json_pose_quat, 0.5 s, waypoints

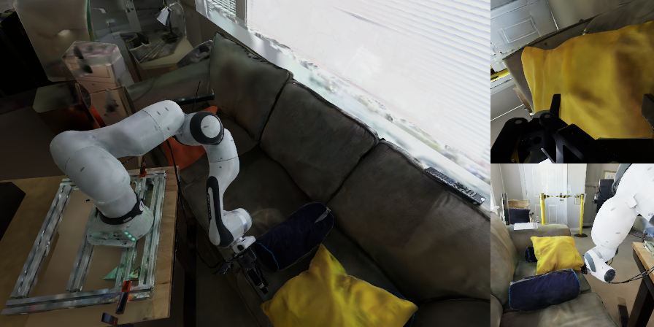R 467 -233 315, 50 -81 -30, 16 43 -89, 81. Camera 363 -429 1353, 6 62 -78, 99 -10 0
{"arm": {"position": [0.467, -0.233, 0.315], "rotation": [0.264, -0.073, 0.804, -0.527], "gripper": 0.081}}

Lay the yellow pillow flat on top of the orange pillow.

{"arm": {"position": [0.439, -0.254, 0.257], "rotation": [0.274, -0.148, 0.785, -0.535]}}
